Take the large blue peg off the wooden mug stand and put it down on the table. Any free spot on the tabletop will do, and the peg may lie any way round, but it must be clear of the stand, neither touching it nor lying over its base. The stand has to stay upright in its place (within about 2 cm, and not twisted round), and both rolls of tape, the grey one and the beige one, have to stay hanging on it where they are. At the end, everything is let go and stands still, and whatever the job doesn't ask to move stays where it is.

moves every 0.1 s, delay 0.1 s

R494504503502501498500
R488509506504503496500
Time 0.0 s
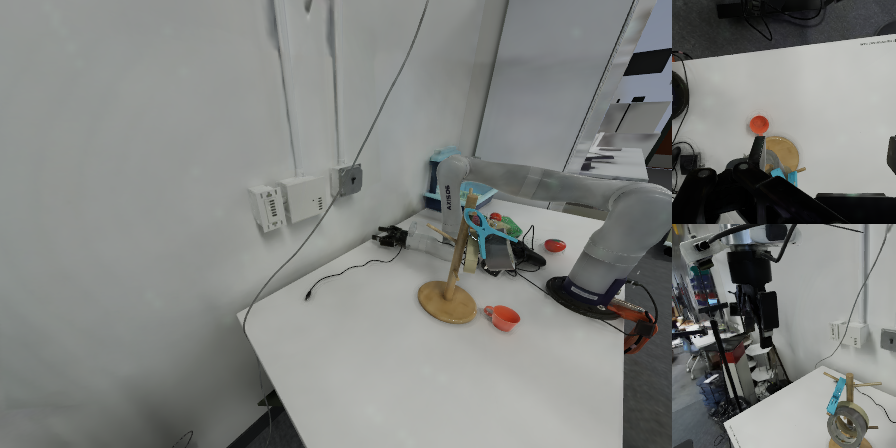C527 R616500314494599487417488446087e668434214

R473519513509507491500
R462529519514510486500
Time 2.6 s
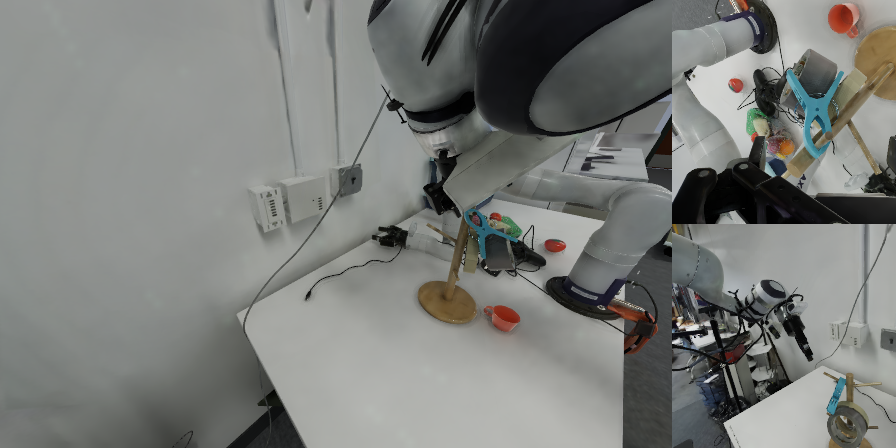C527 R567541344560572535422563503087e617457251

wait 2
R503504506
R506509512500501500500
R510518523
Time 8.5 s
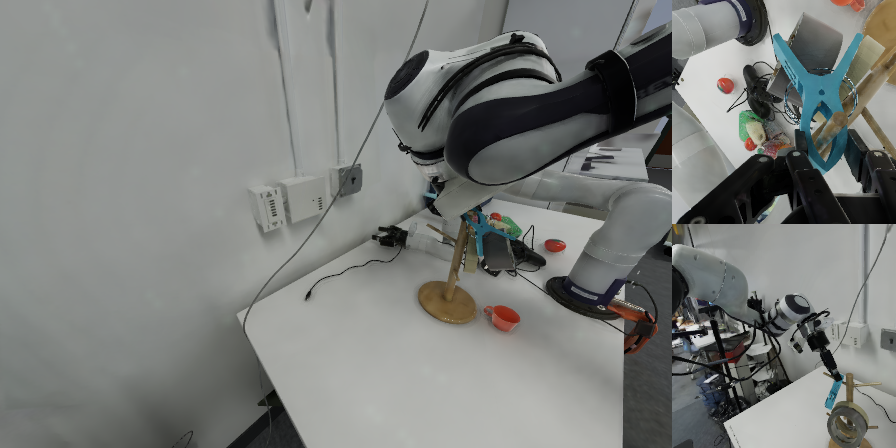C527 R575555363560574532421561506032e616467261

R485476459501501497490
R488477457501501497490
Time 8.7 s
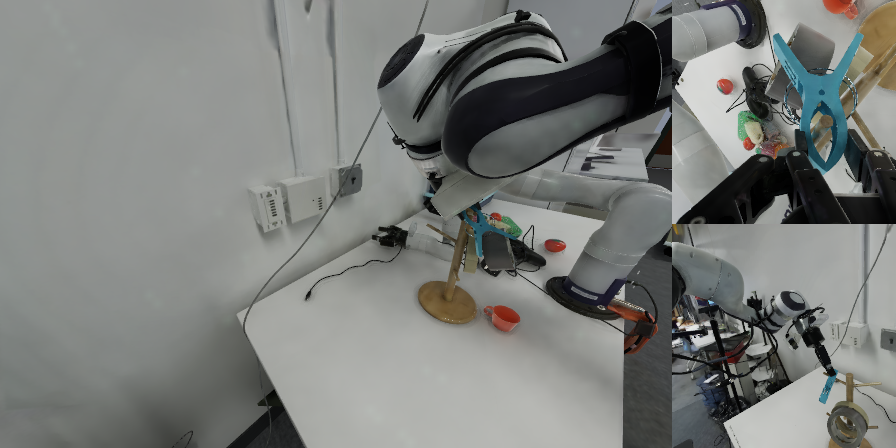C527 R572553360559574532421561505032e615466260

R487478449499500498490
R486480443496499498490
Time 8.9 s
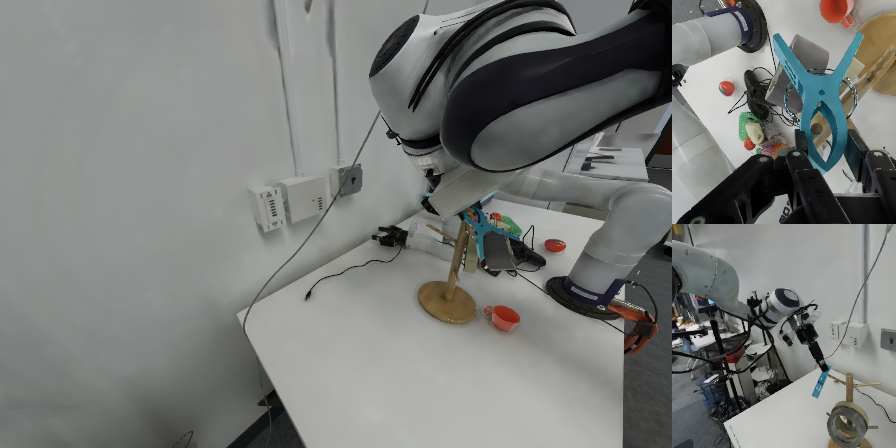C527 R568550353560574532421562505032e615464257

R490499434489496499490
R494518428482493500490
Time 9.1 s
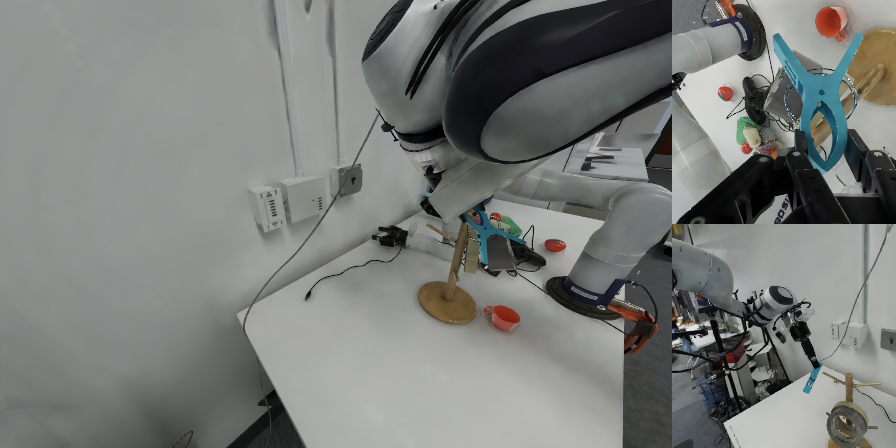C527 R564548345559575530421561502032e615462254

R505542433475489499490
R514557440470486500490
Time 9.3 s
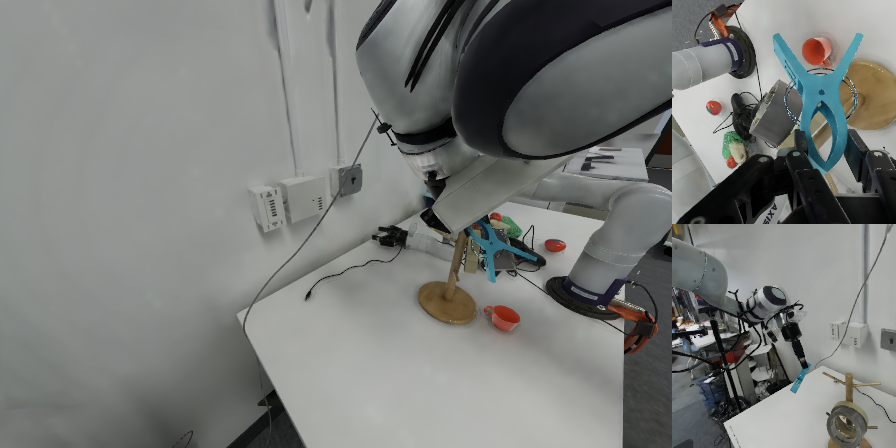C527 R562552334557578525420560493032e615460252

R517567448467483501490
R518570452465482502490
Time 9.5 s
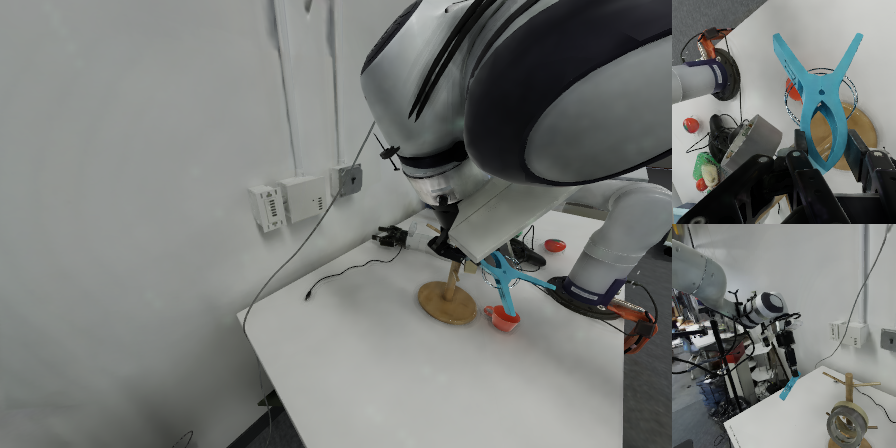C527 R562561325556582516421558479032e616459252

R516572455463481503490
R512574457462481503490
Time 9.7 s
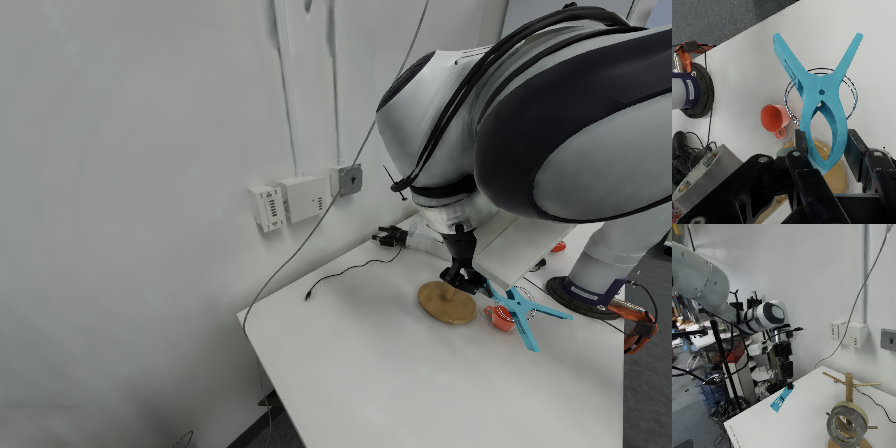C527 R565572317553584505423551462032e617460254

R508579461463481504490
R506583465463482504490
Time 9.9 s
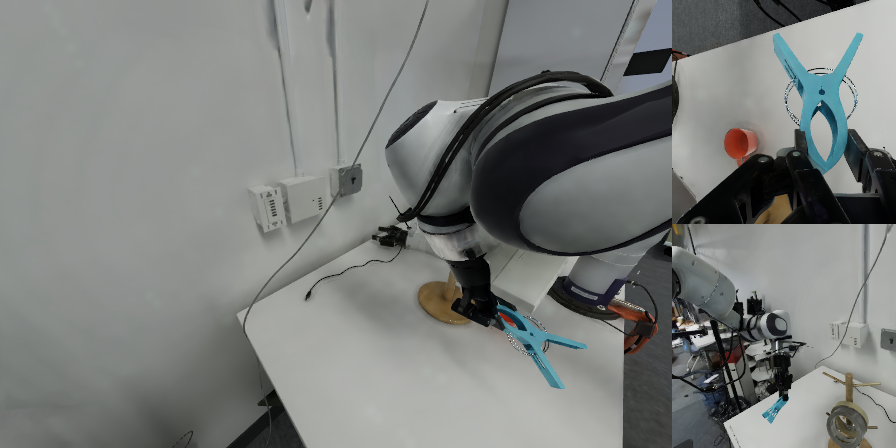C527 R567582311552585492426540446032e616463258

R504584473466483503490
R501583480469485503490
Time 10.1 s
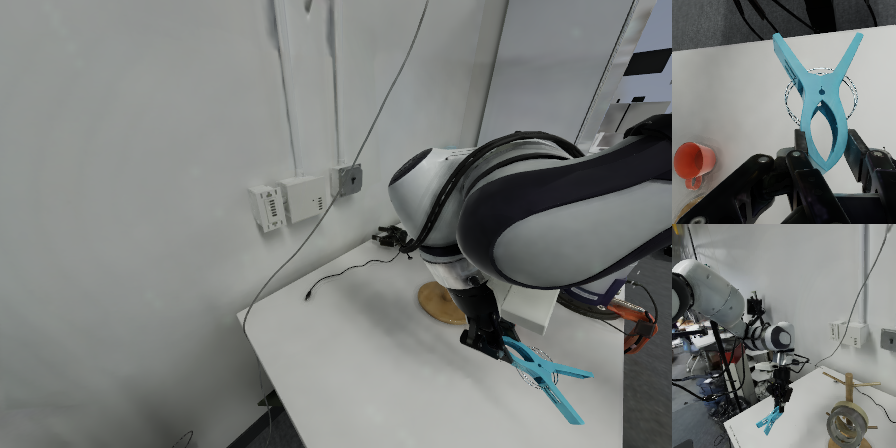C527 R569595305551584481431527433032e615469263

R496576489475488502490
R494568494480490502490
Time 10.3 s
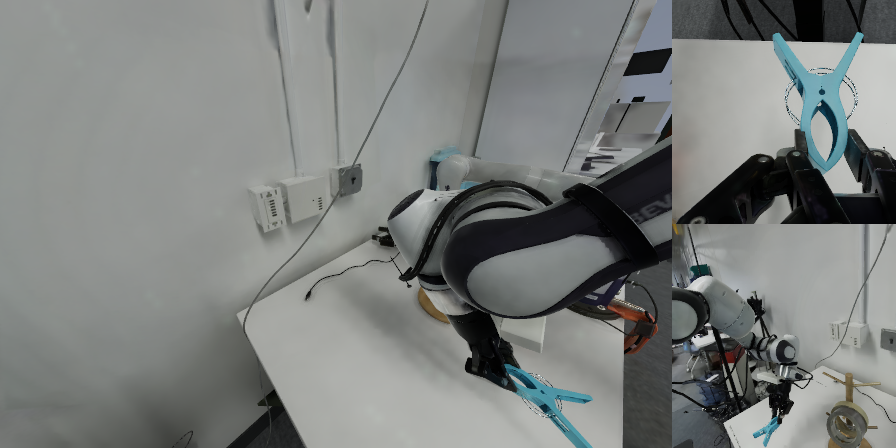C527 R570607301551581472436515425032e613477268

R494555498485493501490
R495544500489494500490
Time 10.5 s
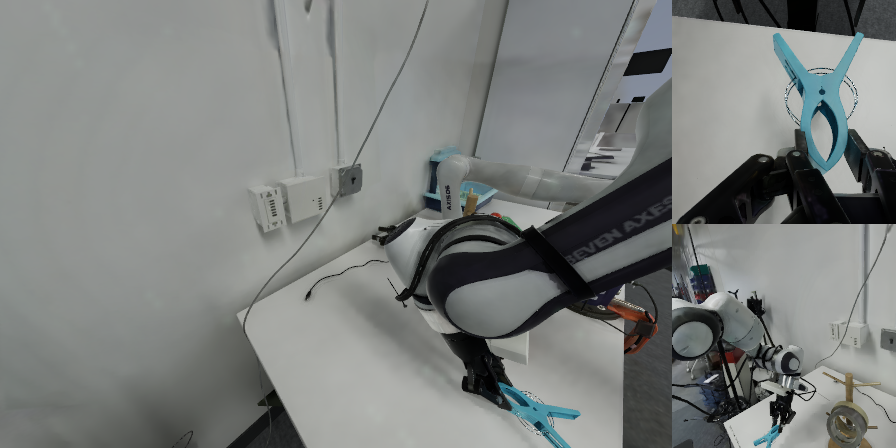C527 R569618300551579467439506421032e611486271

R496530502493496498490
R497522502496498498490
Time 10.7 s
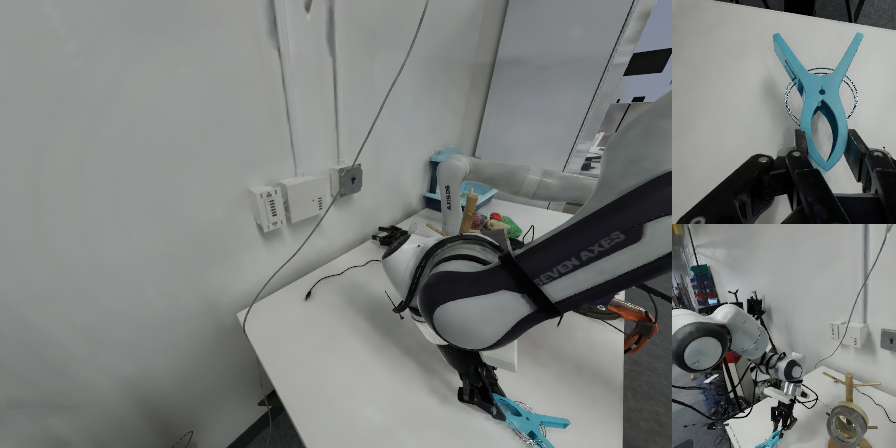C527 R569625299551578464441501419032e610493273

R498515502498498497490
R499512502499498497490
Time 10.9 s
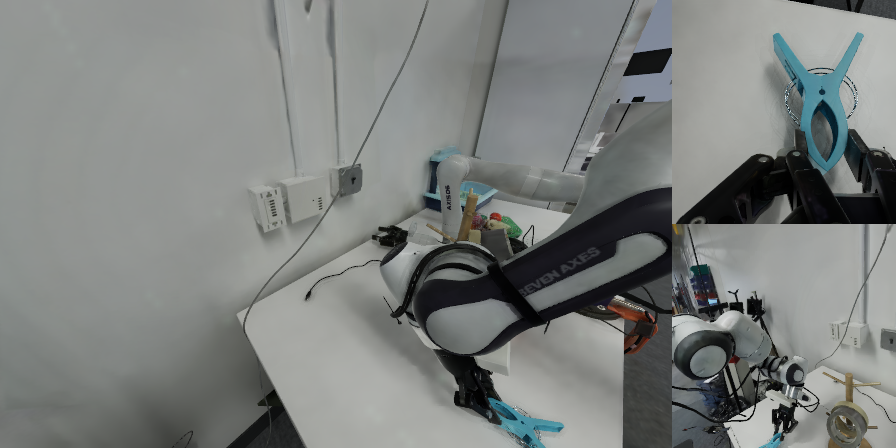C527 R568628300551578463441500419032e609497274

R500507501499498497490
R501503501500498497490
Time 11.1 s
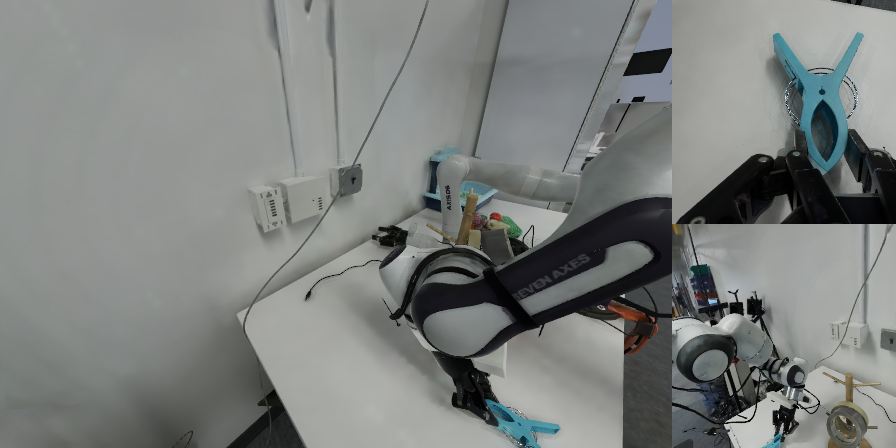C527 R568630300550578462441499419032e609499275

R501500500500498497490
R502499500500498497490
